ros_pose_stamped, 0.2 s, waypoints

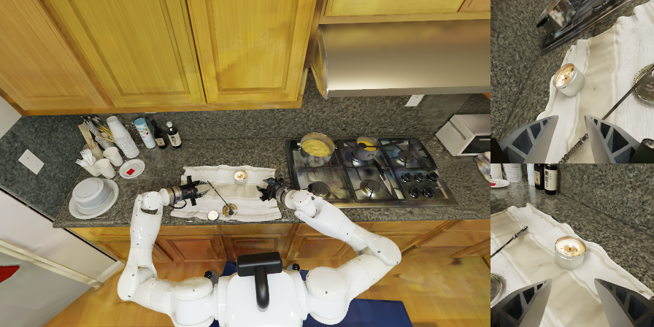R 524 -59 164, 71 51 -49, 63 -77 13, 40. L 538 216 143, 49 -75 -45, -77 -13 -62, 26. Camera -109 32 1116, 63 -2 -78, -6 -100 -2
right_pose: {position: {x: 0.5235, y: -0.0589, z: 0.1642}, orientation: {x: -0.801, y: -0.321, z: -0.491, w: 0.119}}
right_gripper: {position: 0.0404}
left_pose: {position: {x: 0.5378, y: 0.2165, z: 0.1431}, orientation: {x: 0.542, y: -0.658, z: 0.520, w: 0.057}}
left_gripper: {position: 0.0257}

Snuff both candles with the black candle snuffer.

right_pose: {position: {x: 0.5239, y: -0.0511, z: 0.1643}, orientation: {x: -0.822, y: -0.333, z: -0.425, w: 0.180}}
right_gripper: {position: 0.0398}
left_pose: {position: {x: 0.5275, y: 0.2081, z: 0.1288}, orientation: {x: 0.456, y: -0.757, z: 0.465, w: 0.043}}
left_gripper: {position: 0.0241}
